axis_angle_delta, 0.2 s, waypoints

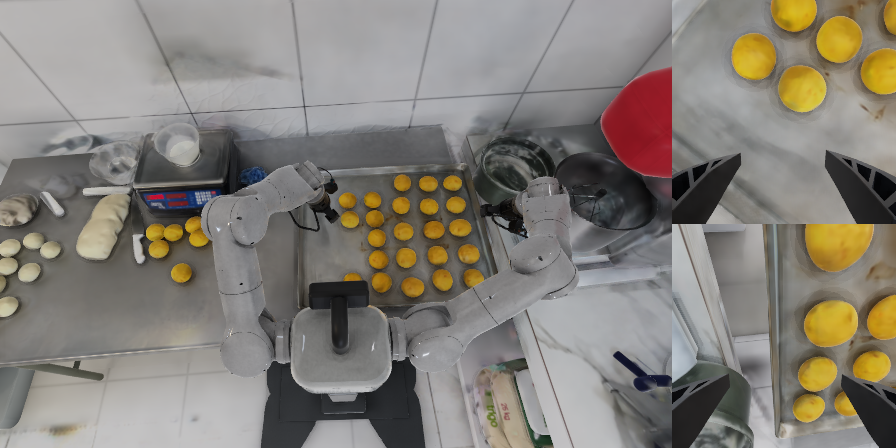R 451 -544 134, 34 14 -93, -1 99 15, 89. L 484 35 125, 17 -21 -96, -79 -61 0, 81. Camera -164 -6 1200, 49 1 -87, -3 -100 -2

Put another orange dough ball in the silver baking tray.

right position: 0.0 0.0 0.0; rotation: 0.64 -0.38 0.66 0.6; gripper: 8.9
left position: 4.0 2.7 0.9; rotation: -0.91 -0.34 0.25 0.6; gripper: 8.2
